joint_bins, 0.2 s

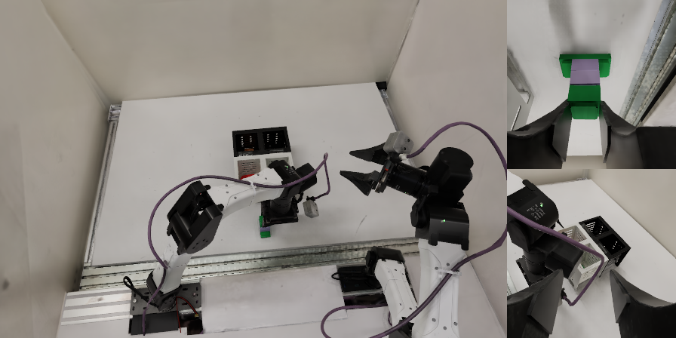R joints -15 35 58 -33 -67 -22, 183 -197 364, 61 79 -7, 78 -58 23, 51. L joints -62 120 98 -70 0 27, 187 -8 72, -1 3 -100, -100 -1 1, 31. Camera -184 49 966, 53 -3 -85, -10 -100 -2

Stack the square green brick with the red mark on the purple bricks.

128 128 128 128 128 128 154 128 128 124 131 128 128 61
